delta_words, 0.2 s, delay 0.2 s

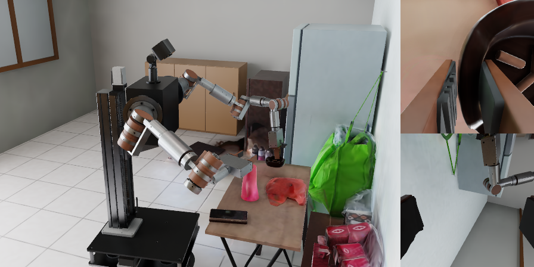R 221 716 1650, 69 -13 71, -71 1 70, 72. L 425 844 1947, 11 97 -23, -42 -17 -89, 15. Base. Head 0 54. Camera 941, 0 34 94, 100 0 0

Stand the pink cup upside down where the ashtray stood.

R right 0 tipaway 0 L left 64 down 32 away 42 tipaway 1 cw 9 tipleft 1 close 15 B500500500 E500499
